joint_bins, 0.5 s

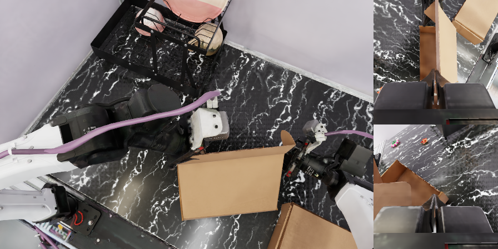R joints 0 117 70 -13 -73 -36, 401 -148 81, 15 96 -24, 90 -23 -36, 0. L joints -41 83 77 -33 19 4, 270 9 240, 36 -72 -59, -83 -53 15, 2. Camera 146 -20 750, 31 17 -94, 45 -89 -1

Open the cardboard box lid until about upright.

128 134 125 135 127 127 0 128 128 128 128 128 128 0
